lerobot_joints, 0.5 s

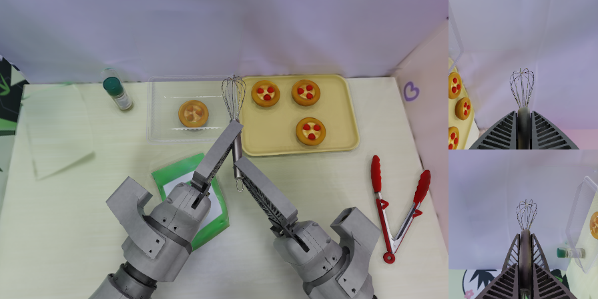R joints -107 0 0 -137 97 -35 -13, 458 -3 215, 82 57 0, 0 0 -100, 15. L joints 95 0 -2 -128 -101 36 17, 519 9 214, 81 -58 0, 0 0 100, 16. Camera 361 58 625, 30 -7 -95, -6 -100 6
{"right_j1.pos": -107.0, "right_j2.pos": 0.4, "right_j3.pos": -0.1, "right_j4.pos": -137.2, "right_j5.pos": 96.8, "right_j6.pos": -34.7, "right_j7.pos": -12.6, "right_grip.pos": 12, "left_j1.pos": 94.8, "left_j2.pos": 0.0, "left_j3.pos": -1.8, "left_j4.pos": -128.5, "left_j5.pos": -100.6, "left_j6.pos": 35.6, "left_j7.pos": 16.9, "left_grip.pos": 13}

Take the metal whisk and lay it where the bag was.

{"right_j1.pos": -107.0, "right_j2.pos": 0.4, "right_j3.pos": -0.1, "right_j4.pos": -137.2, "right_j5.pos": 96.8, "right_j6.pos": -34.7, "right_j7.pos": -12.6, "right_grip.pos": 45, "left_j1.pos": 94.8, "left_j2.pos": 0.0, "left_j3.pos": -1.8, "left_j4.pos": -128.5, "left_j5.pos": -100.6, "left_j6.pos": 35.6, "left_j7.pos": 16.8, "left_grip.pos": 0}
